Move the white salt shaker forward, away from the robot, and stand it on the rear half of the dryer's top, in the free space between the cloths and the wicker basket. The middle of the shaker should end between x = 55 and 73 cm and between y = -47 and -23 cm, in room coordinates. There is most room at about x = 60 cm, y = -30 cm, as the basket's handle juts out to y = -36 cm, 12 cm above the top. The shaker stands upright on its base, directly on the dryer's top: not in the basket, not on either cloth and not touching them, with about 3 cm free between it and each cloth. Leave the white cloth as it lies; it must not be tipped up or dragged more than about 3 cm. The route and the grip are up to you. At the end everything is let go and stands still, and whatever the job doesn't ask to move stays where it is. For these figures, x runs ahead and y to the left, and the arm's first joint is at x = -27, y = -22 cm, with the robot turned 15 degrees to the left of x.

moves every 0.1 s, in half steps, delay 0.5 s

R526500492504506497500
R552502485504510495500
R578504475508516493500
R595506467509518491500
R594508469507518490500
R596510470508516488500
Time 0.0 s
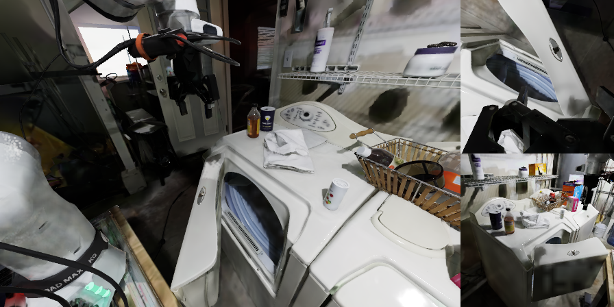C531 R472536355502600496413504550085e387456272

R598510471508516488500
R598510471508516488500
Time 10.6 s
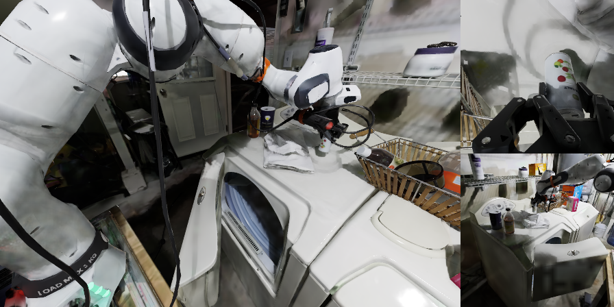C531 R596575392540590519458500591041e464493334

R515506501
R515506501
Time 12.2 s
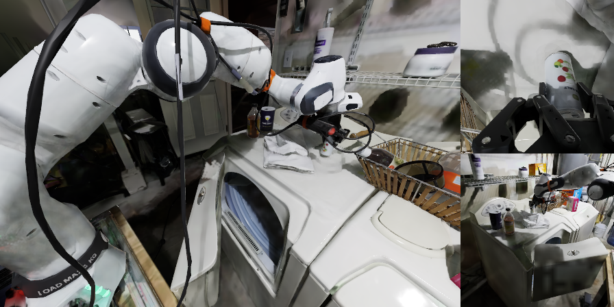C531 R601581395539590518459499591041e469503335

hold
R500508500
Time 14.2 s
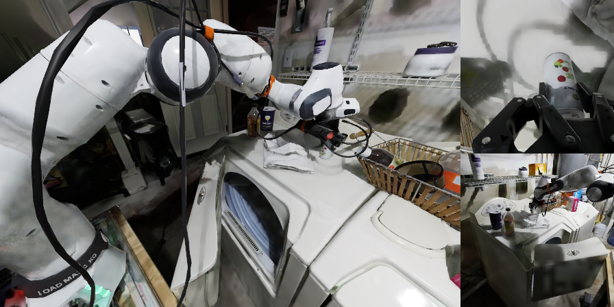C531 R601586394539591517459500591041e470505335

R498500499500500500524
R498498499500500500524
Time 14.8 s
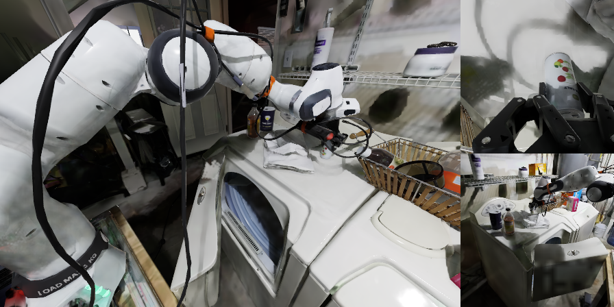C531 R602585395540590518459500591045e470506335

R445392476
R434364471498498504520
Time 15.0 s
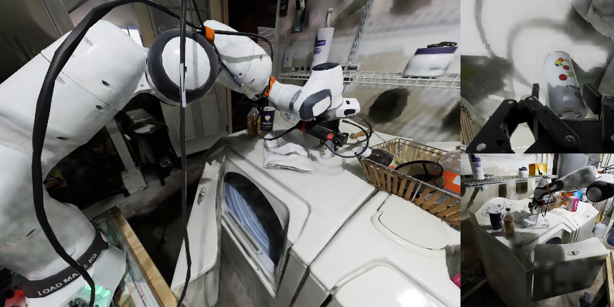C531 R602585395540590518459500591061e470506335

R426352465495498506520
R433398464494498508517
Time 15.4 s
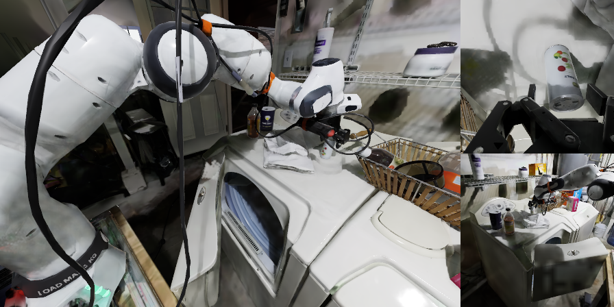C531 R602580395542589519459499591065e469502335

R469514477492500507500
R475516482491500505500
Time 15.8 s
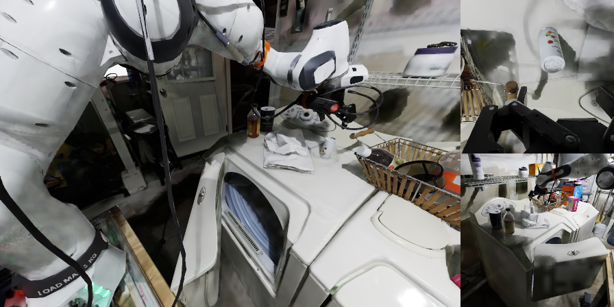C531 R597559394542588521459498591085e462489332

R486494491
R492492494
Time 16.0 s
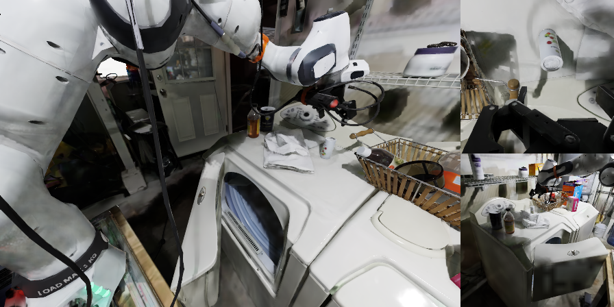C531 R595557393541589521459498591085e461486331

R495496497
hold
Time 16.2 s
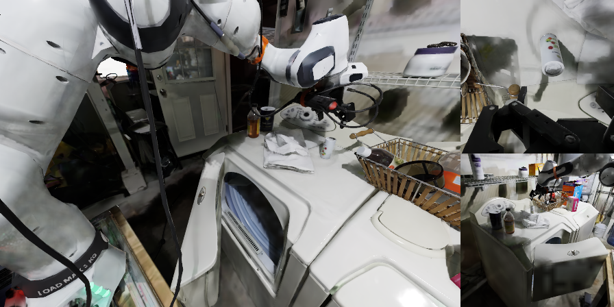C531 R594559392541589519459499591085e460486331

hold
R504504502
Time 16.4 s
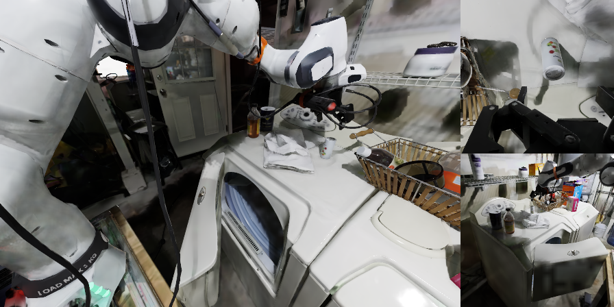C531 R593560391540590519459500591085e460486331

R504502502
R505500503
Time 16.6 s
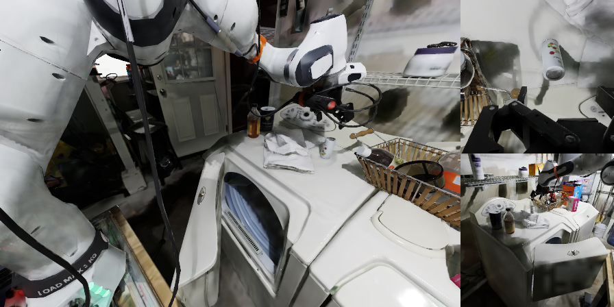C531 R592559390540590518459500591085e459484331

R505500503
R505500503
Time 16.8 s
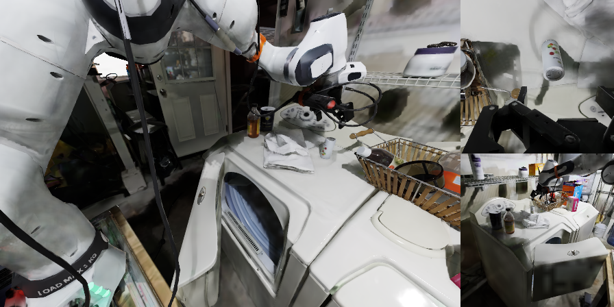C531 R592559390540590518459500591085e459484331

R505500503
R505500503
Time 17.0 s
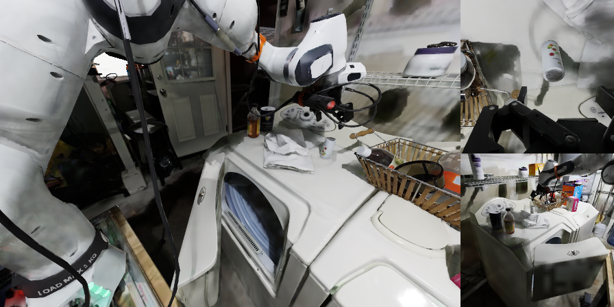C531 R592559390540590518459500591085e459484331

R505500503
R505500503
R505500503
R505500503
R505500503
R504502502
R504502502
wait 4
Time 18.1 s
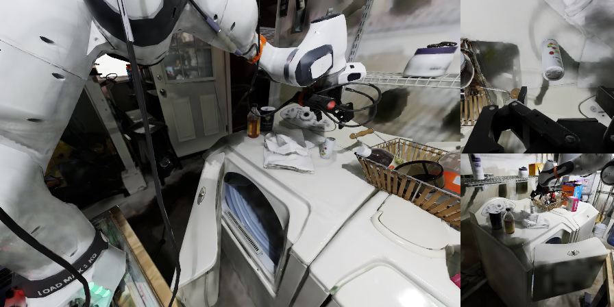C531 R592559391540590518459500591085e459484331

done
